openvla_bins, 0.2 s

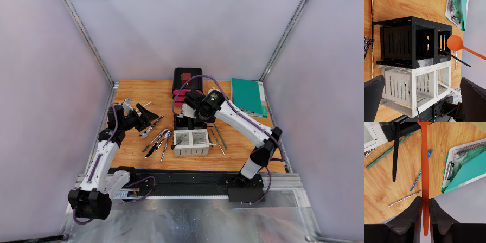R 143 -23 817, 8 10 99, 12 -99 9, 7. L -153 -9 837, 60 -38 71, 57 -43 -70, 84. Camera 943, -2 -52 -86

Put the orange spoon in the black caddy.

125 132 126 128 132 128 0 128 128 128 128 128 128 255
